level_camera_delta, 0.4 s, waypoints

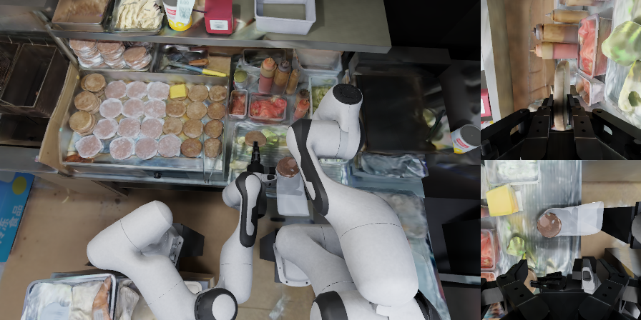R 257 855 354, -1 100 0, -5 0 -100, 85. L 86 1093 451, 3 20 98, 0 98 -20, 16. Camera 1313, 2 94 33, 100 -2 0

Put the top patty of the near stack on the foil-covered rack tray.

L537623462477506502500
